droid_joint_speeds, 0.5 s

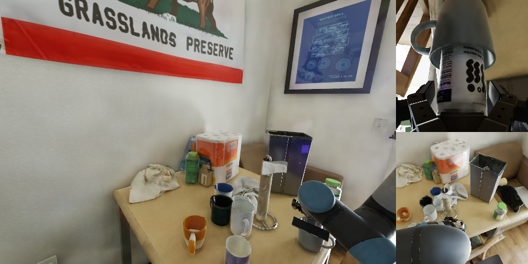R joints -190 -79 152 -185 -136 -119, 341 -104 129, 13 -76 -64, 98 17 0, 68. Camera 196 585 540, 76 -61 -20, -62 -78 4

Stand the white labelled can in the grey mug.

[0.05, -0.28, -0.05, 0.37, -0.02, 0.07, 0.20]
